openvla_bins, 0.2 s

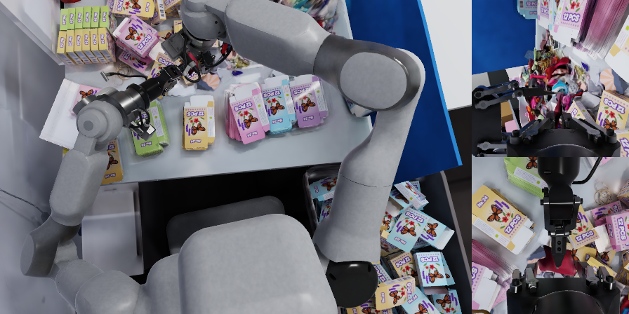R -108 -244 1052, -17 10 98, -64 -76 -4, 58. L -113 -243 1055, 64 -56 52, -41 32 85, 9. Camera 1145, 0 -18 -98

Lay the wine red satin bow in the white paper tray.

128 128 128 128 128 128 208 128 128 128 128 128 128 0
